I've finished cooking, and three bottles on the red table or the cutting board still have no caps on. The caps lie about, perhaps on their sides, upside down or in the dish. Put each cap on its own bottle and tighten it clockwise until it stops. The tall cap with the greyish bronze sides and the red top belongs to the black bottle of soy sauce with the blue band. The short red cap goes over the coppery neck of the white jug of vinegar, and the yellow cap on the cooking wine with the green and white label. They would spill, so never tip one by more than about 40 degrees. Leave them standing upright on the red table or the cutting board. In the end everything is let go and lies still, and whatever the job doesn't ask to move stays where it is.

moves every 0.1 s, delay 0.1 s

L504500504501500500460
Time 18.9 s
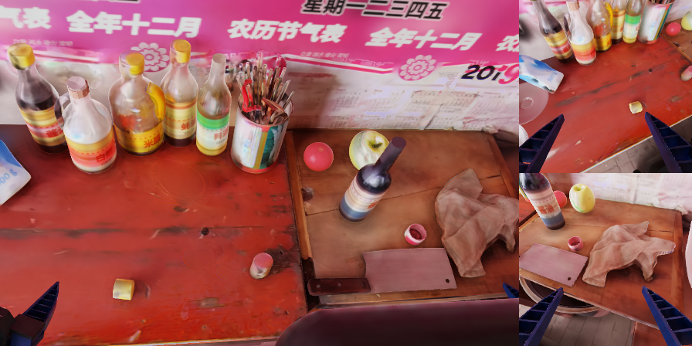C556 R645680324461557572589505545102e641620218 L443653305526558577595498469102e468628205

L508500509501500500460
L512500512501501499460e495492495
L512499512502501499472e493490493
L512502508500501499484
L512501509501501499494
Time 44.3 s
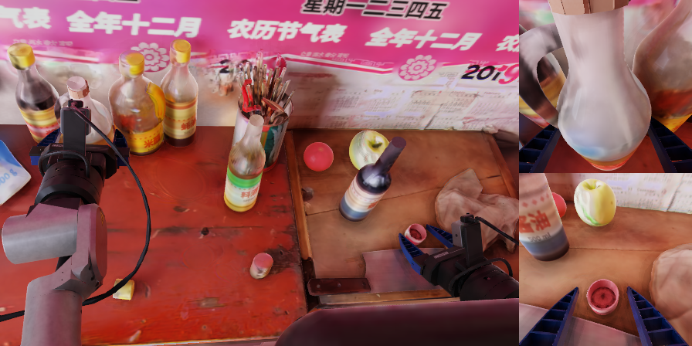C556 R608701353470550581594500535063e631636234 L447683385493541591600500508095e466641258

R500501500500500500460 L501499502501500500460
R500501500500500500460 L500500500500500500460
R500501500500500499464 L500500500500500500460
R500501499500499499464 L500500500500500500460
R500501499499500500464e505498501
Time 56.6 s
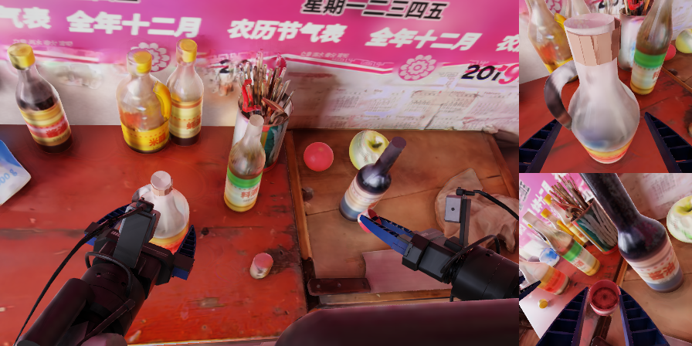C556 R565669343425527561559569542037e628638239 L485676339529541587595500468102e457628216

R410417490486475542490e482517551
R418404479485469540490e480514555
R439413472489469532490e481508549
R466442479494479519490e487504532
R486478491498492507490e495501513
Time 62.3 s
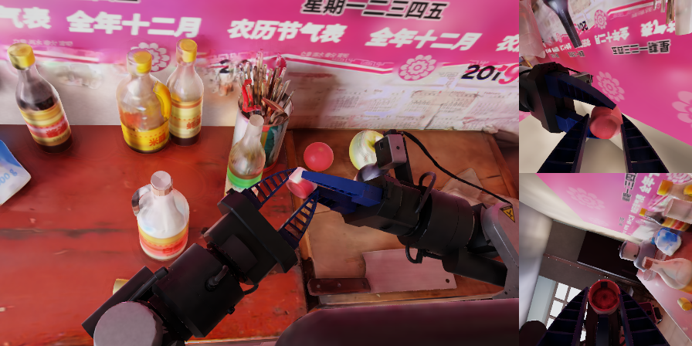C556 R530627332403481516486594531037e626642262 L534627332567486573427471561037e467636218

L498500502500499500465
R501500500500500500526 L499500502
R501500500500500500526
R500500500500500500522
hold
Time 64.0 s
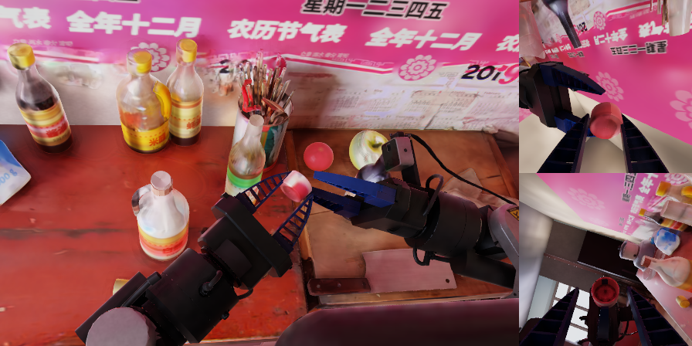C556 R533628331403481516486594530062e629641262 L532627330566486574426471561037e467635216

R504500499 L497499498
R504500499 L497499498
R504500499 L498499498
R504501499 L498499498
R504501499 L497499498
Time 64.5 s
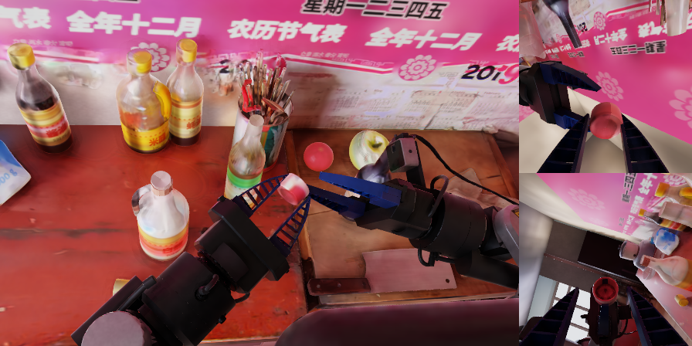C556 R535628331403481516486594531062e630640261 L531627329566486574426471561037e467634214

R504501499 L497499498
R502500499 L498499498
hold
hold
hold
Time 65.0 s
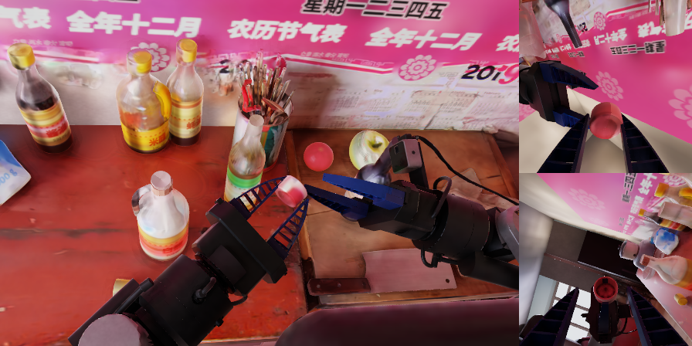C556 R536628331403481516486594531062e630640261 L530627329566486574426471561037e466633215

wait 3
L501500500500502501490e496500504
L502501498500508502490e487500513
L502503498501515505490e474498526
L498504499500520508490e464494538
L491500501499522511490e458488547
L481494505498523514490e457480553
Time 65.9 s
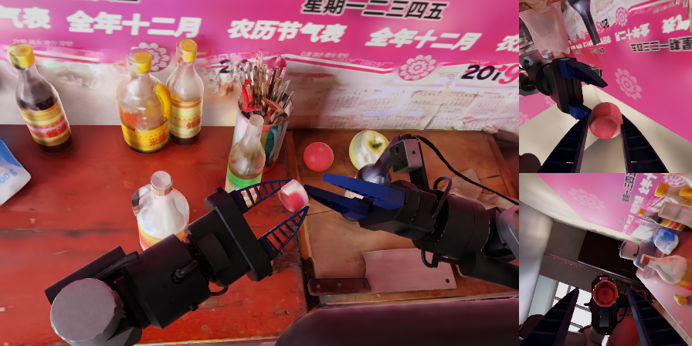C556 R536628331403481516487594531062e630640261 L530628327585494552449466579036e454629227

L472487509498521517490e458471556
L465477512498518518490e462463554
L461468512498514518490e468458548
L462461512499510517490e475457540
L467461509500507515490e482460531
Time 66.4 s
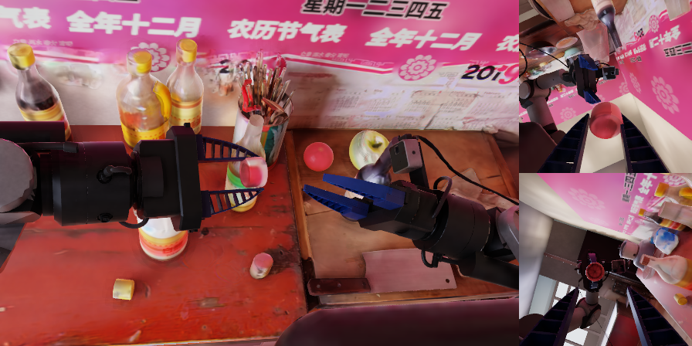C556 R536628331403481516487594531062e630640261 L513616329595524522487463592036e436614250

L474466506501504512490e488468521
L484478503500501507490e493480511
L493490502500500503490e497491504
L498498501
hold
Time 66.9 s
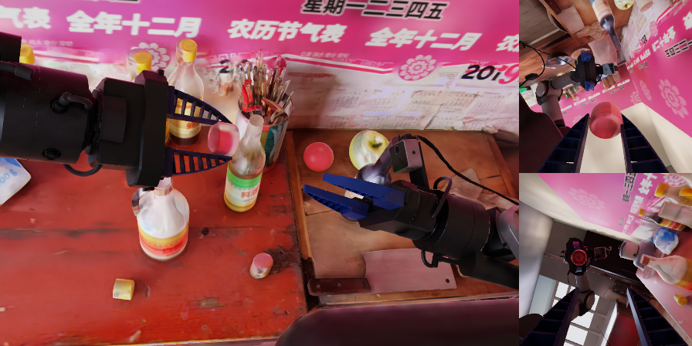C556 R536628331403481516487594531062e630640261 L506607330592534519495462592036e432604257

hold
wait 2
L501503501499500501490e500499502
L505510500496501504490e501499508
L510520499491503508490e503497517
L514528497488505512490e505495525
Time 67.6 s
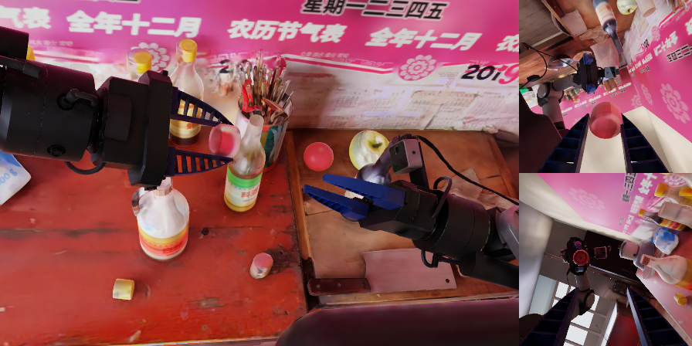C556 R536628331403481516487594531062e630640261 L508610331590541515498468595036e433602261

L514535497486505517490e507492530
L511539497485504521490e509488534
L505540499486503525490e511484536
L496540502487500529490e512480537
L487536507490497532490e514477535
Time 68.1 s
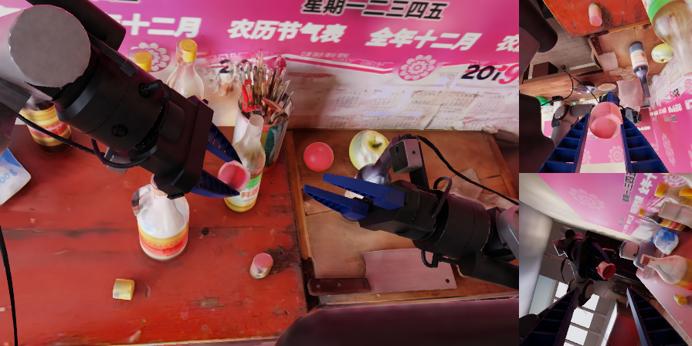C556 R536628331403481516487594531062e630640261 L510631330566575496508498600036e436596277

L478530511493494533490e514474532
L471522514496491533490e514472528
L466514517499490531490e514473523
L465506519502490528490e513474518
L469500517503490523490e511478514
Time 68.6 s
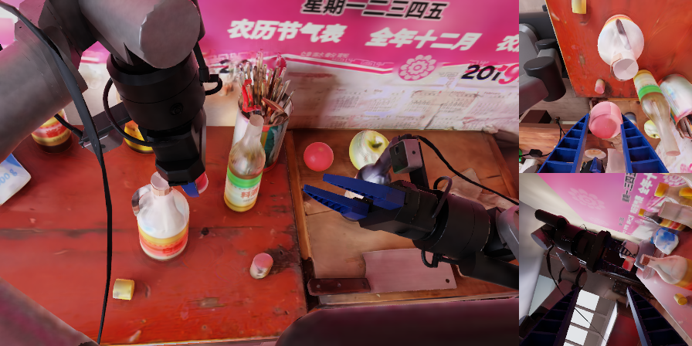C556 R536628331403481516487594531062e630640261 L494641338516599497488505599036e442584290

L475497513503492517490e508483509
L485497508502496510490e505490505
L494499503500499504490e502496502
L498501500
L499502498
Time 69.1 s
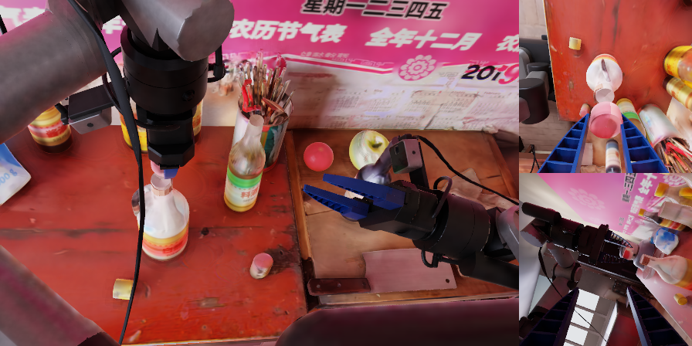C556 R536628331403481516487594531062e630640261 L487639342500600500480500598036e445578293

L500502498
L500502499
L499502499
L500501499
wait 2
R497505502501500498500e500500502
R486518506504502494500e498501507
R472535510509504489500e494502512
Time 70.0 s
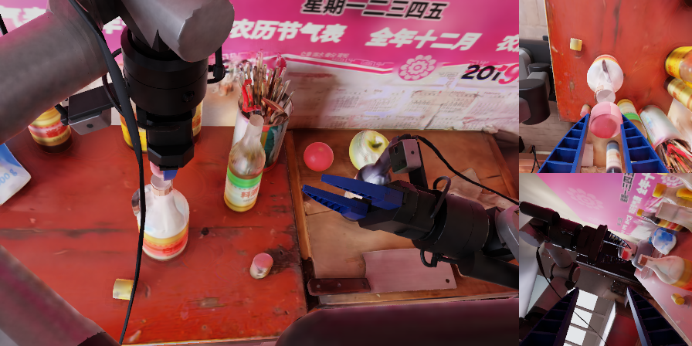C556 R534631332403485518491594534062e630640262 L487640341500600500480500598036e445578293

R460549511514504483500e490502517
R454558510519503479500e486502521
R452562506525501477500e484502523
R453563502529499475500e483501523
R457558499533496475500e483500523
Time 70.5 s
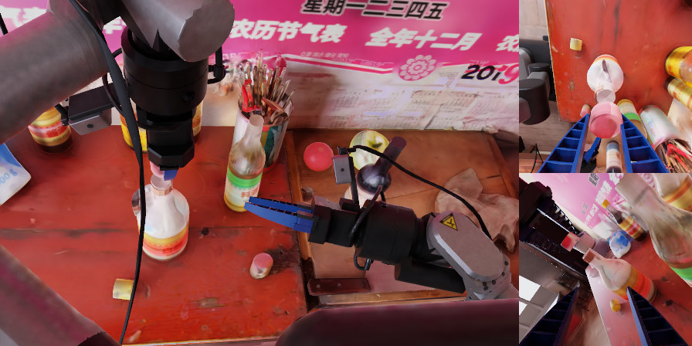C556 R513663338404515525528567568062e624641271 L487640341500600500480500598036e445578294

R463549497536494476500e484499522
R470540496535493479500e486498520
R475528495531492483500e487498517
R481519495524492488500e490498513
R488509496515495494500e493499508
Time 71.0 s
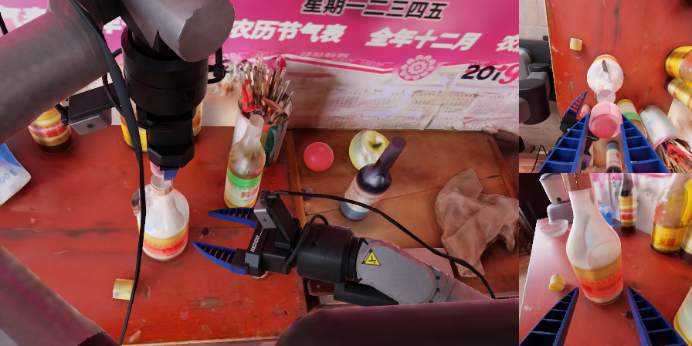C556 R500682337409530529532505595062e618640279 L487640341500600500480500598036e445578294

R494504498505498498500e497499503
R497501498
R498499499
R498499499
R498500499
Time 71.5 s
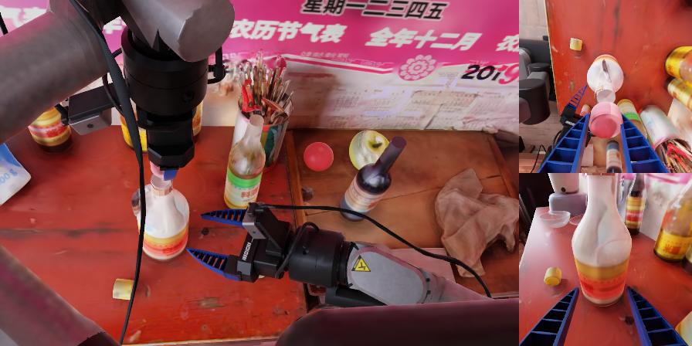C556 R499683337409531529530500595062e617640280 L487640341500600500480500598036e445578294

R498499499
hold
hold
R494501501500500500540 L498504499
R489503504500500500540 L496507499
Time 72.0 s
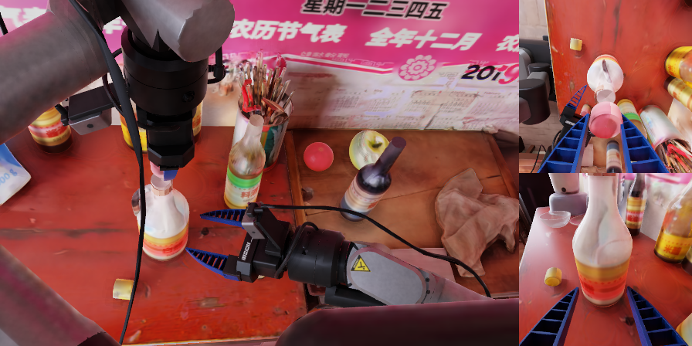C556 R498683337409531529530500595077e615640281 L487640341500600500481500598036e445578293

R491502503500500500525 L495505499
R492503504500500499506 L496505499e496491495
R489504504 L497508499e495490495
R492502503e496495513 L496505500
R492502503e497494514 L498505500
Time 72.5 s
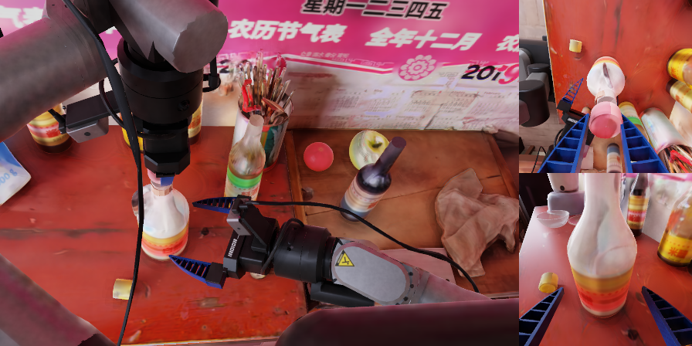C556 R492684338409531529530501595101e611640283 L486643341500600499480501598036e444576292

R492506504 L498506500
R493504503 L498506500
R492503502 L498506500
R492503503 L498506500e498496497
R491503503 L499507499e498495497
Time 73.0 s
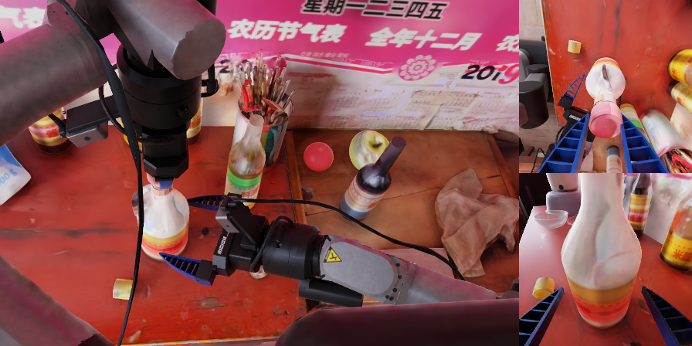C556 R488686339409531528530500595101e607638287 L486646341501600499480501598036e444577292

R495502503e496496507 L498503500
R496501503e496497507 L499503500
R496504503 L499503500
R495504502 L499504500
R495502503 L499505500
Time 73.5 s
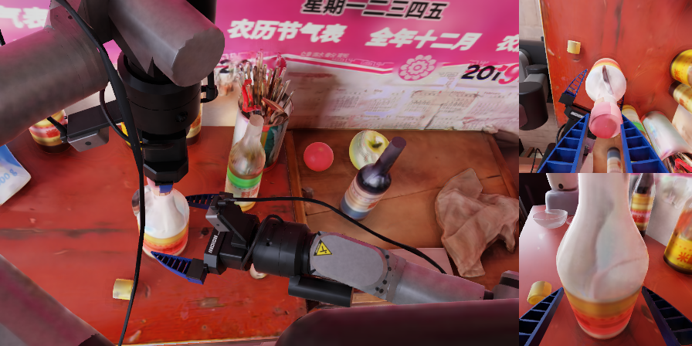C556 R485687340409531528530500595101e603637289 L486648341500600500480500598036e443576292

R497502502 L499504500
R497502502500501500495 L499504500
R497502502500500500495 L499504500
R497501502e496497505 L499504500
R498502503e498497506 L500503500
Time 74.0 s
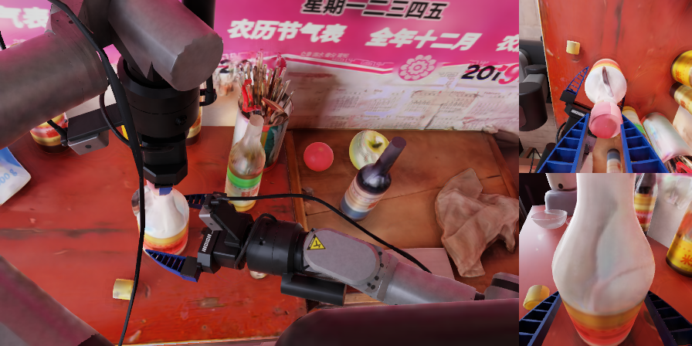C556 R483687341409531528530501595097e600637288 L485649341500600500480500598036e443577292

R498503502 L500503500
R498503502 L499503500
R497501501 L499503500
R498501502 L499503500
R499501501 L499503500
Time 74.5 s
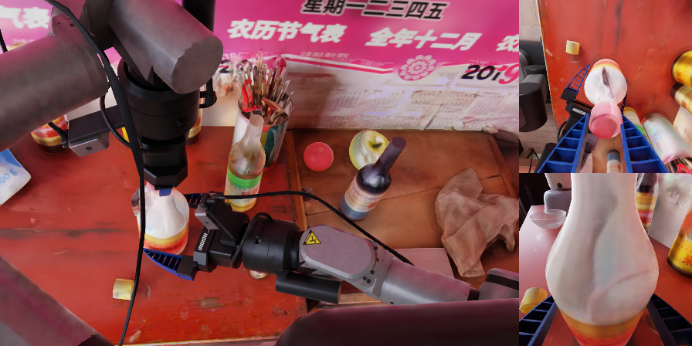C556 R482688342409531528529499596097e598637289 L485650341500600500480500598036e443577292

R500501501500501500460 L500503500
R500501501500501500460 L500504500
R500501500499500500460e502497505 L499505500
R501501500499500500460e502497506 L499505500
R501501499500500500460 L499506498
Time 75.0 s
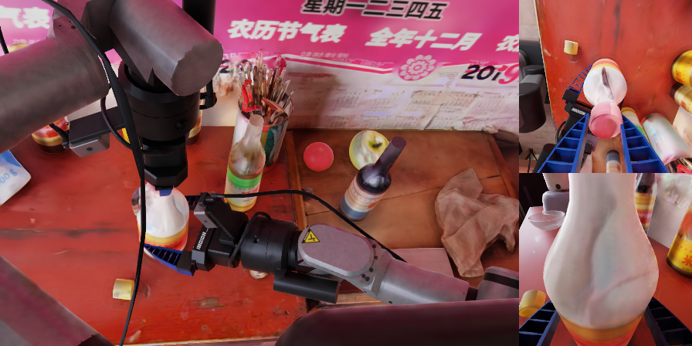C556 R481688342409531529530500595084e598637290 L486651341500600500480500598036e443577292

L499506498
L499506499
L499506499
L499506499
L499506499
L499506499
L499506499
L499506499
L499506499
L499506499
L499506499
L499506499
L499506499
L499506499
L499506498500508499490
L499507498500516499490
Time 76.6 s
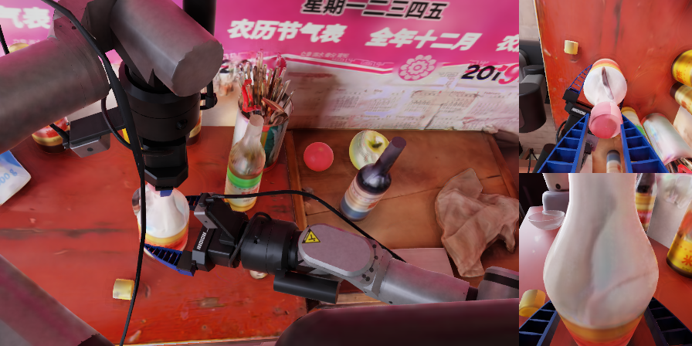C556 R481688342409531529531500595084e598637290 L486651341501600501486499599036e443577292

L498507498500532500490
L498507498500547501490
L498507497500550501490
L498506497500550501490
L498507498499551500490
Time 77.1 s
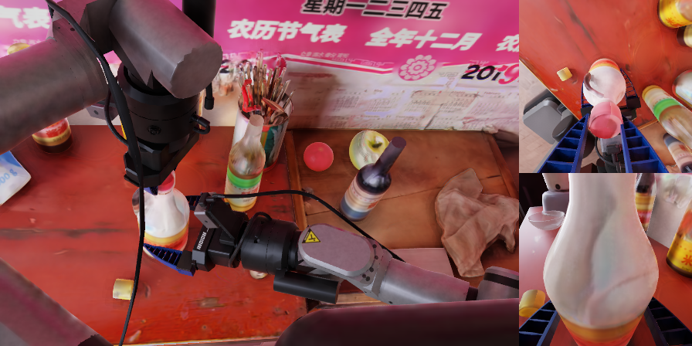C556 R481688342409531529531500595084e598637290 L486651341501600501563499578036e443577291

L498505498499550500490
L498503499500549500490
L498501499501550501490
L498501499501550501490
L498501499500551500490
